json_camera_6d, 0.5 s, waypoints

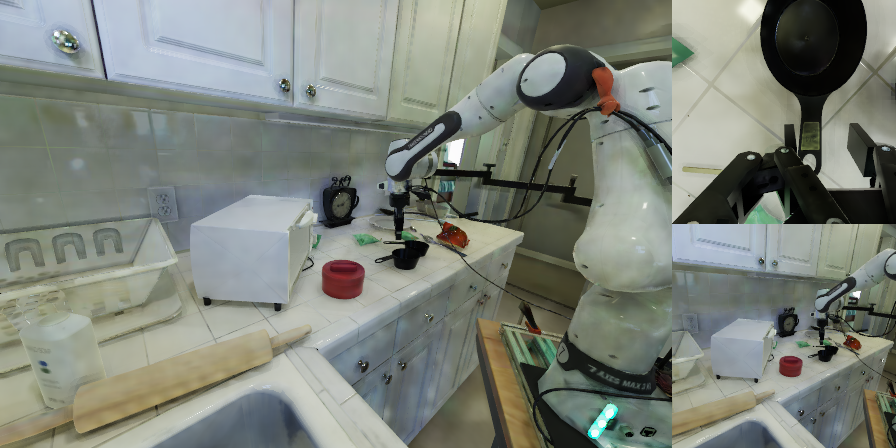R 236 44 993, 4 96 28, -16 28 -95, 44. Camera 399, 6 -95 -31
{"arm": {"position": [0.236, 0.044, 0.993], "rotation": [0.987, 0.002, -0.162, -0.156, 0.280, -0.947], "gripper": 0.044}}

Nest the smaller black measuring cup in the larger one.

{"arm": {"position": [0.236, 0.066, 1.003], "rotation": [0.985, 0.017, -0.169, -0.167, 0.292, -0.942], "gripper": 0.044}}
